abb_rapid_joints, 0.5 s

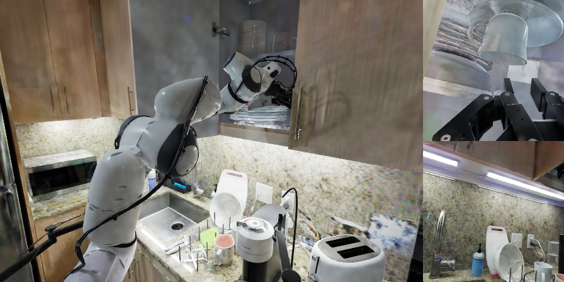R joints -71 14 54 -71 -48 133 27, 661 -413 745, 57 -66 -49, 67 72 -20, 28. Camera -329 -386 800, 92 31 -22, 32 -95 0
MoveAbsJ [-71.1,14.5,53.6,-71.3,-48.0,132.7,27.5], vmax, fine, tool0;
g_MoveTo 27.8;

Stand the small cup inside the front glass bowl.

MoveAbsJ [-71.1,14.8,53.6,-71.3,-47.4,133.0,27.1], vmax, fine, tool0;
g_MoveTo 28.2;
